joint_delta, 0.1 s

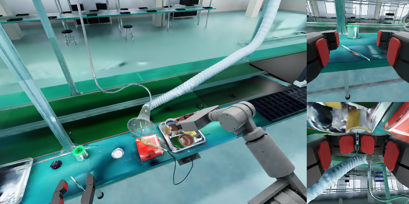R joints 137 -98 61 74 19 -76 -2, 747 -135 118, 55 39 -74, -58 81 0, 1. L joints -34 -108 110 -83 -10 -59 29, 434 369 48, 98 17 -9, 17 -99 0, 106. Torso joints 592. Base. Camera 134 -1 789, 77 0 -63, 0 -100 -1

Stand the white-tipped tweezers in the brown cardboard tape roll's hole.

R499509482496509508510517 L500504504499494499503499 B500500500
